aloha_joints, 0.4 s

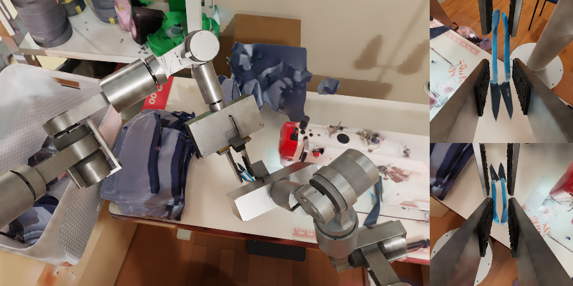R joints 151 -103 -114 -111 21 137 14, 410 -69 211, 47 23 -85, 54 -84 7, 14. L joints -153 -107 145 -47 -86 96 86, 444 -45 184, -53 -45 -72, -61 79 -4, 23. Camera 66 -30 930, 52 8 -85, 15 -99 0
[-2.673, -1.860, 2.527, -0.820, -1.501, 1.673, 1.500, 0.25, 2.636, -1.795, -1.995, -1.941, 0.374, 2.398, 0.243, 0.15]

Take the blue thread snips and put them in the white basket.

[-2.673, -1.860, 2.527, -0.820, -1.501, 1.671, 1.504, 0.00, 2.636, -1.795, -1.995, -1.941, 0.378, 2.397, 0.243, 0.49]
